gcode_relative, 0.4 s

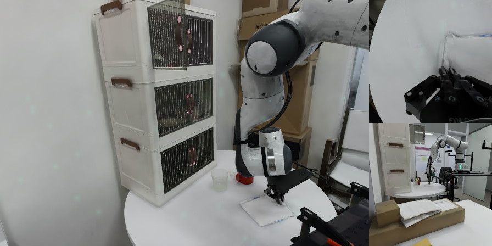R 461 -174 20, -4 -26 -96, 16 95 -27, 9. Camera -8 498 606, 85 -44 -29, -47 -88 -5

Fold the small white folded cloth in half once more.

G91 G1 X4.0 Y18.4 Z61.7 A-2.7 B0.8 C-0.8 S0.0
